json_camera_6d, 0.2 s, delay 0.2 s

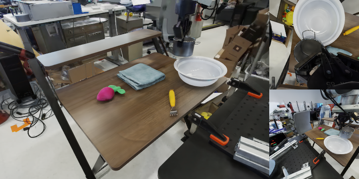R 192 -192 661, 2 85 53, -56 45 -69, 4. Camera 381, -2 -82 -58
{"arm": {"position": [0.192, -0.192, 0.661], "rotation": [0.829, 0.282, -0.483, -0.559, 0.453, -0.694], "gripper": 0.004}}

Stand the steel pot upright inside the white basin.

{"arm": {"position": [0.241, -0.141, 0.603], "rotation": [0.644, 0.425, -0.636, -0.764, 0.385, -0.517], "gripper": 0.000}}
